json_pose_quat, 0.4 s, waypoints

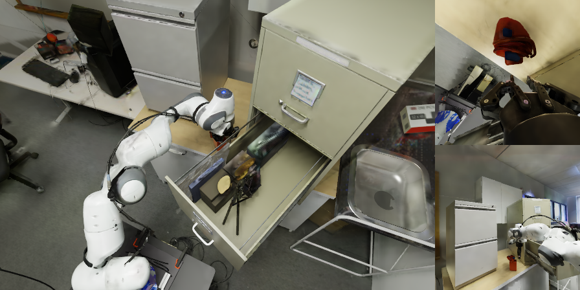R 720 -101 120, 3 -3 -100, 63 -78 4, 45. Camera 104 -367 1109, 49 25 -83, 43 -90 -1
{"arm": {"position": [0.720, -0.101, 0.120], "rotation": [0.018, 0.943, 0.333, 0.007], "gripper": 0.045}}

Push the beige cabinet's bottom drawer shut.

{"arm": {"position": [0.698, -0.100, 0.124], "rotation": [0.004, 0.938, 0.346, -0.013], "gripper": 0.000}}
